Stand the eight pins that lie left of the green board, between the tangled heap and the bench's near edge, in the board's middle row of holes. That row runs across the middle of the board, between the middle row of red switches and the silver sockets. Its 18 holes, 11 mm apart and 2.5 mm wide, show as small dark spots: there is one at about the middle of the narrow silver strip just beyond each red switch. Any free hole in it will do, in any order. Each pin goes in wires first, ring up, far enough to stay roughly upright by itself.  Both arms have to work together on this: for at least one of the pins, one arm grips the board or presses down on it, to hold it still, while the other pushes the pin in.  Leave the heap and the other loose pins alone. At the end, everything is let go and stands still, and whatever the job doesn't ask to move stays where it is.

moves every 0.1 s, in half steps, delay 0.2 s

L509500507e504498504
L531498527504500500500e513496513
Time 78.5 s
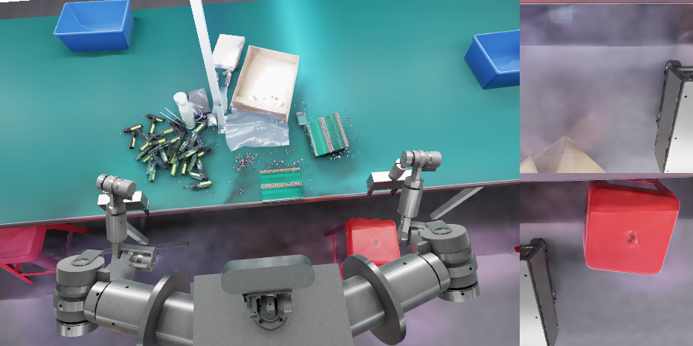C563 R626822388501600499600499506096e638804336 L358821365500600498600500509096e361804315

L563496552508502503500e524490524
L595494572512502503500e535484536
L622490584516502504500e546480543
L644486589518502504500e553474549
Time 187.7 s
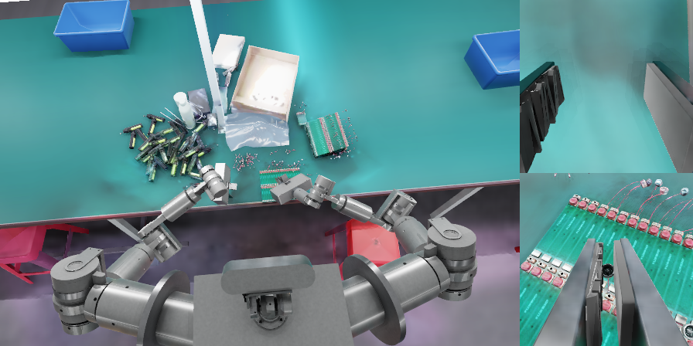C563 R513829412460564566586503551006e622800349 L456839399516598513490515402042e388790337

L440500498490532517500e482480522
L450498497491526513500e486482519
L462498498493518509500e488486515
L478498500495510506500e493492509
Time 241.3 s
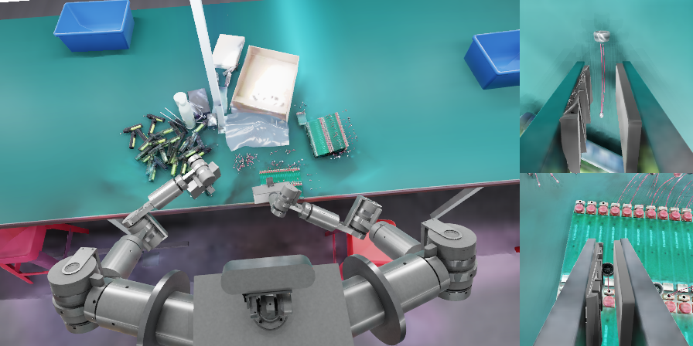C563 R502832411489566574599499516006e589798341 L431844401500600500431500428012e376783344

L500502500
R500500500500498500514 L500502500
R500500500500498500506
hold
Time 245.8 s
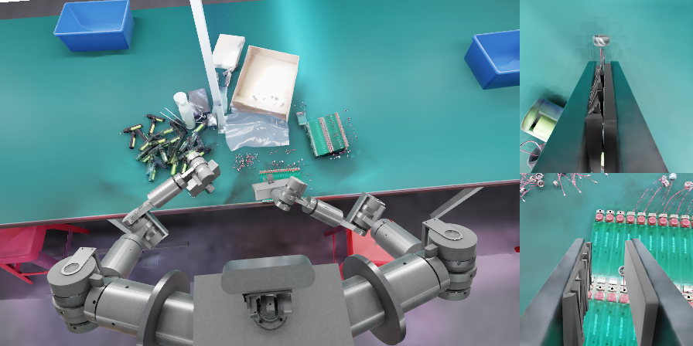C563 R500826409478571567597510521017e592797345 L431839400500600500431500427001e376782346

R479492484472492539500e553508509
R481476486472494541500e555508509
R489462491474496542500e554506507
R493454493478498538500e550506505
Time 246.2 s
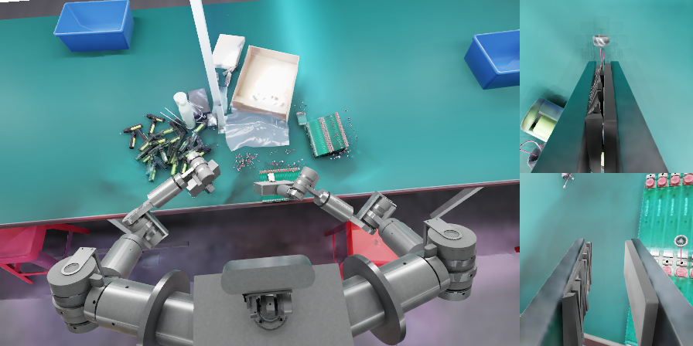C563 R494826405453573549588541522017e602799347 L431839400500600500431500427001e376782346

R498456498483500532500e542504504
R500462500487500525500e532502503
R504476502493500513500e518500502
R502490502497500506500e506500501
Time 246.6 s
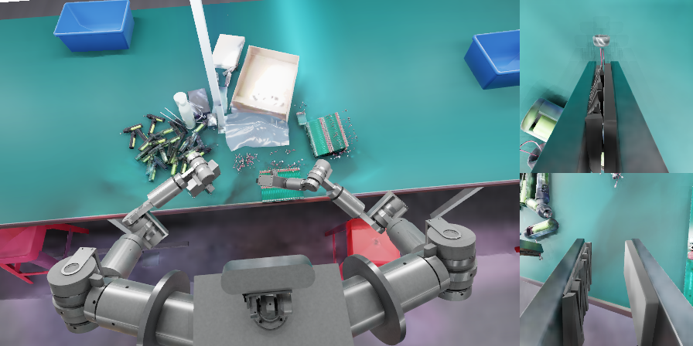C563 R492816403434565538573566516018e611800348 L431839400500600500431500427001e376782346

hold
hold
hold
hold
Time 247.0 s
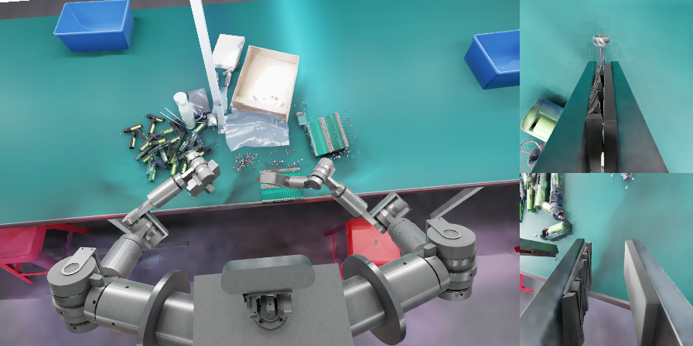C563 R492814403431562536570570514018e613800348 L431839400500600500431500427001e376782346

L504500500502498500500e500502498
L512500501502492498500e504504496
L524502500505486494500e509508493
L536502502507480491500e511514487
L546502501507474489500e518516484
L556500502507470487500e522518482
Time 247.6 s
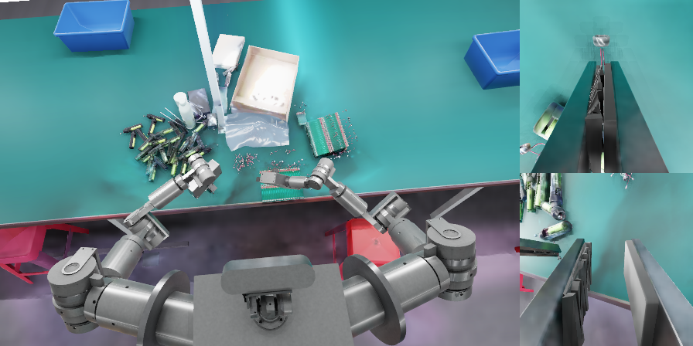C563 R492814403431562536570570514018e613800348 L435839401503600503438504422001e377783344

L562498500510466483500e522522478
L566496499508460481500e523524474
L569494497506458479500e527524473
L572490499507456475500e527526469
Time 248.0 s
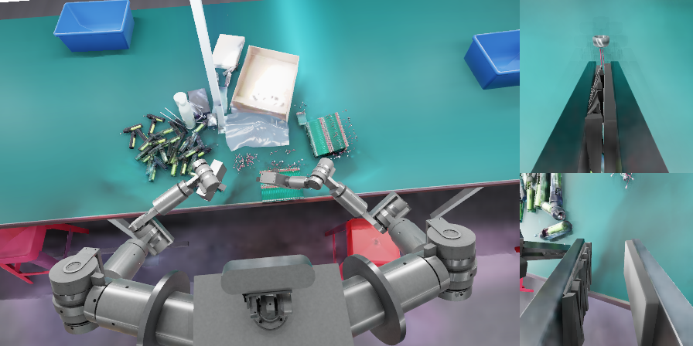C563 R492814403431562536570570514018e613800348 L447838402512599512461516409001e382787340

L573486497503456472500e527526469
L571482495501454470500e527524467
L569478495501454468500e528524465
L565476496499456468500e528522465
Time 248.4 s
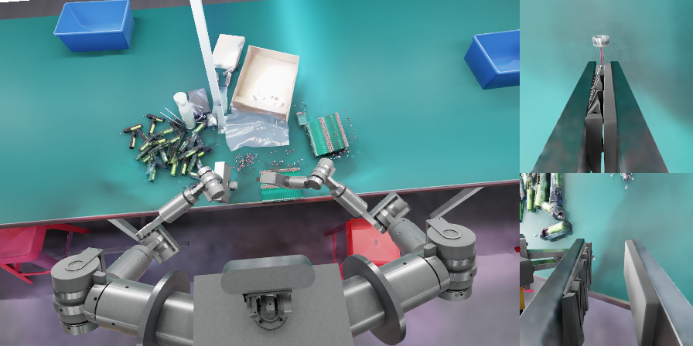C563 R492814403431562536570570514018e613800348 L461836402524595521493523403001e387792335

L559474496495458469500e527518469
L551474495495462471500e525516470
L547474497495464471500e523516468
L539476496493468473500e519514472
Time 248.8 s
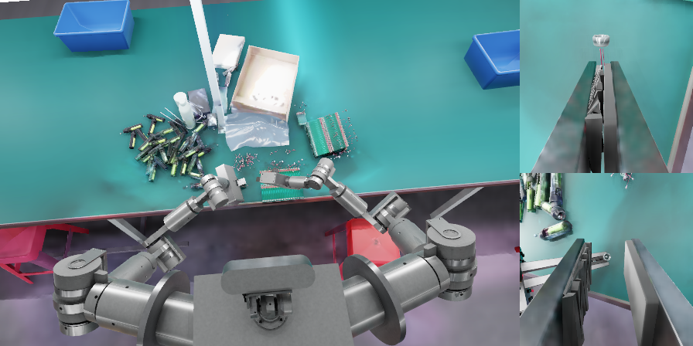C563 R492814403431562536570570514018e613800348 L476830401538587532537518409001e393797327

L530478497494474477500e516512476
L524482498496478481500e512510479
L516486498497484486500e510508485
L508492499499492492500e505504490
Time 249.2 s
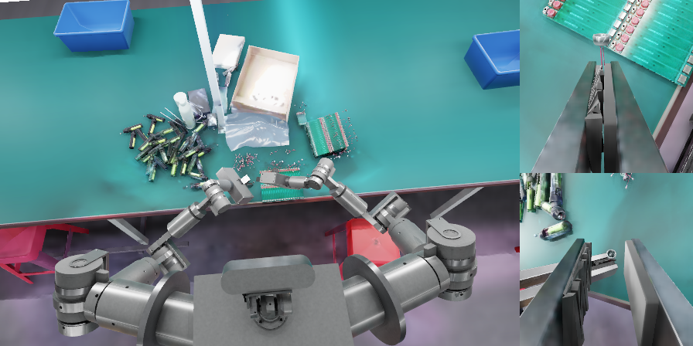C563 R492814403431562536570570514018e613800348 L483825401546581538557506418001e397799322

L504498498e502500496
hold
hold
hold
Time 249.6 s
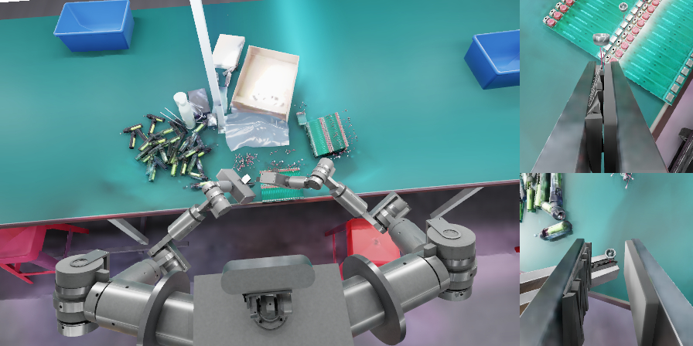C563 R492814403431562536570570514018e613800348 L485823401548578540564501423001e398800319

hold
R491510505e492500499
R473530513e478498498
R469532513e474498499
R483514506e484498500
R496502502
hold
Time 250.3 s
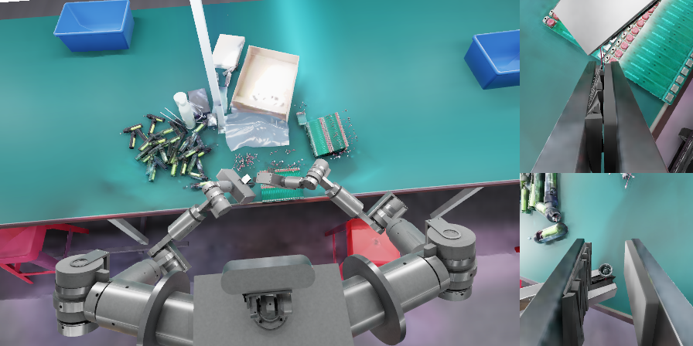C563 R488819406431562536570570514018e610800347 L485823401548578540564501423001e398800319

hold
hold
R500500500500500500489 L500500500500500500490
R500500500500500500489
hold
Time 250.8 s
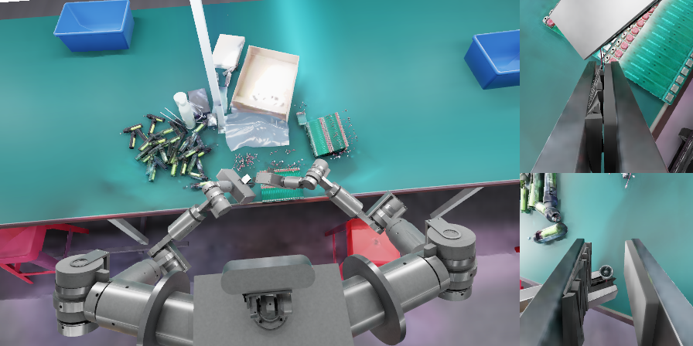C563 R487819406431562536570570514013e610800347 L485823401548578540564501423001e398800319

hold
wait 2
R500500500500500500508 L500500500500500500540
L500500500500500500540
L500500500500500500521
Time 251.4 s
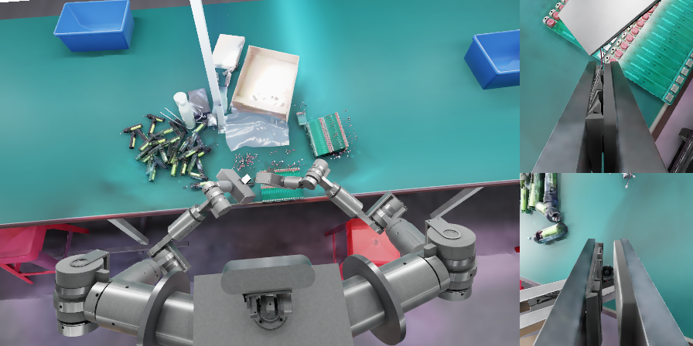C563 R487819406431562536570570514006e610800347 L485823401548578540564501423011e398800319

hold
hold
hold
hold
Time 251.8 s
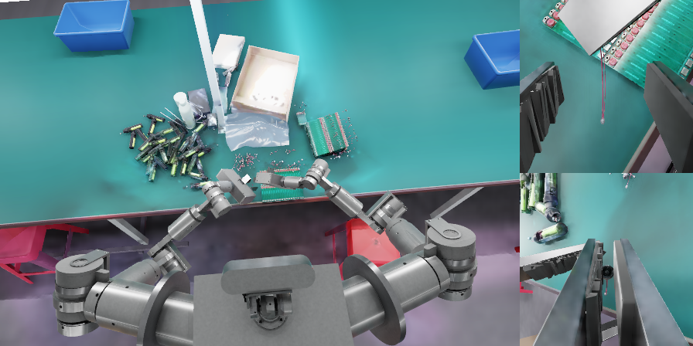C563 R487819406431562536570570514006e610800347 L485823401548578540564501423042e398800319

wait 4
L486498499498500502500e495498506
L448492493491500509500e483496514
L405484487486498515500e468494523
L379476480484498517500e455494526
L374472473484500519500e455492526
L394472475488500517500e462492522
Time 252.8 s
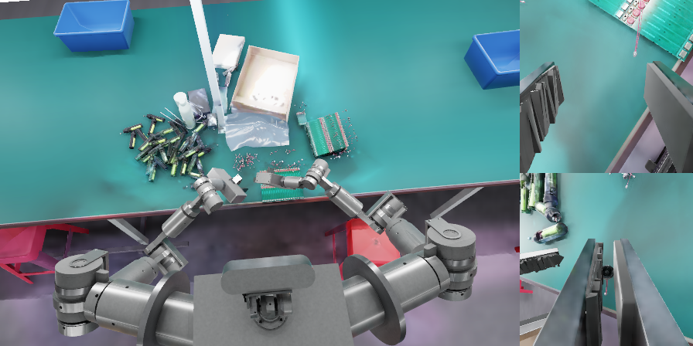C563 R487819406431562536570570514006e610800347 L470821398541585534564500423042e393800323

L433480483493500509500e475494514
L474492495e489498505
L494498499
hold
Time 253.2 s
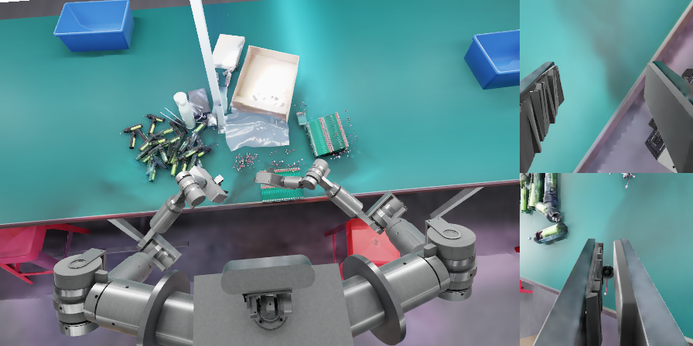C563 R487819406431562536570570514006e610800347 L452817393533591527564500423042e386798326

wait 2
R498506498500500496500e494498501
R497522494506500484500e481494504
R497536492511498473500e467490507
R501542494516498463500e455486508
